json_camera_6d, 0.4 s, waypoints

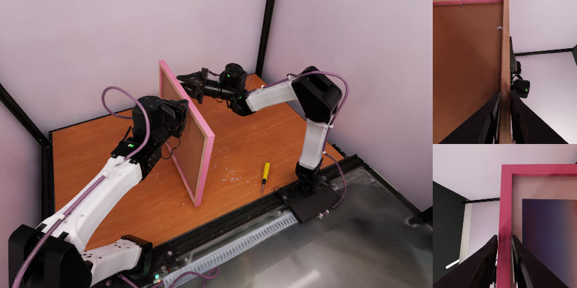R -124 -212 792, -98 -21 -4, -18 72 67, 20. L -94 -115 690, 34 -59 74, 18 -73 -66, 15. Camera 782, 0 -65 -76
{"right": {"position": [-0.124, -0.212, 0.792], "rotation": [0.113, -0.658, 0.744, -0.179, 0.723, 0.667], "gripper": 0.020}, "left": {"position": [-0.094, -0.115, 0.690], "rotation": [-0.925, -0.355, 0.138, 0.181, -0.729, -0.660], "gripper": 0.015}}

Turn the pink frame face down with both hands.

{"right": {"position": [-0.132, -0.171, 0.801], "rotation": [0.116, -0.572, 0.812, -0.347, 0.743, 0.573], "gripper": 0.001}, "left": {"position": [-0.093, -0.081, 0.697], "rotation": [-0.874, -0.482, 0.053, 0.377, -0.744, -0.552], "gripper": 0.000}}
